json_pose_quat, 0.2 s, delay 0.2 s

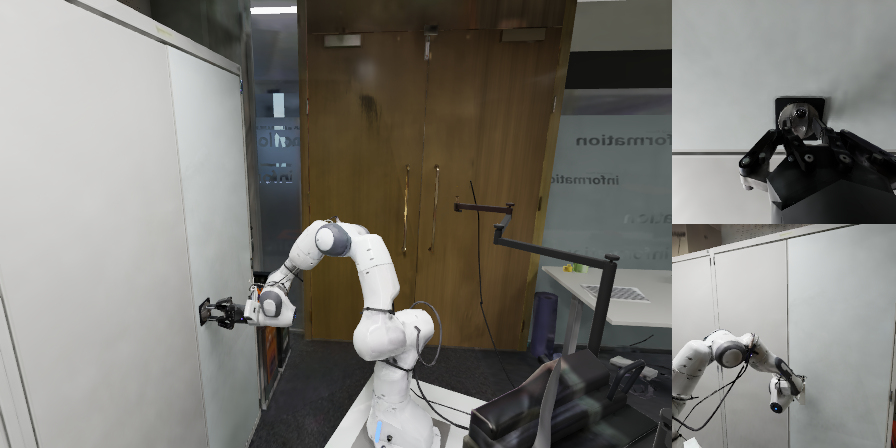R 757 -3 238, 93 38 0, 0 0 -100, 43. Camera -284 891 915, 46 -86 -24, -88 -47 0
{"arm": {"position": [0.757, -0.003, 0.238], "rotation": [0.585, -0.588, 0.395, -0.396], "gripper": 0.043}}

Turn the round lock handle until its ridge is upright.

{"arm": {"position": [0.758, -0.002, 0.243], "rotation": [0.585, -0.590, 0.390, -0.397], "gripper": 0.000}}
